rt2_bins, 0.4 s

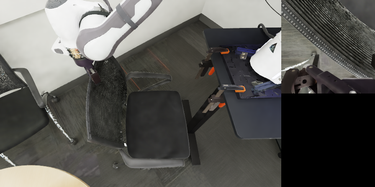R 754 4 173, -2 1 -100, -54 84 2, 88. Camera 560 415 755, -2 -48 -87, -100 4 0

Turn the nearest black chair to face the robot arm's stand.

0 128 126 128 128 128 92 0
